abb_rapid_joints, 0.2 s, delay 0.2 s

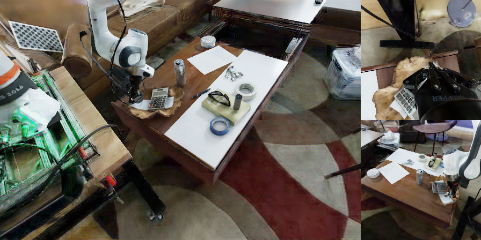R joints -3 61 11 -127 -17 163 18, 311 111 90, -41 5 -91, -3 100 7, 2. Camera 159 -586 726, 32 53 -79, 77 -62 -10
MoveAbsJ [-3.1,61.0,10.6,-126.6,-17.0,163.4,17.9], vmax, fine, tool0;
g_MoveTo 2.4;

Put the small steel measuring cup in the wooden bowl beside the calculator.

MoveAbsJ [-2.6,60.4,9.7,-127.4,-17.0,164.8,18.4], vmax, fine, tool0;
g_MoveTo 0.1;
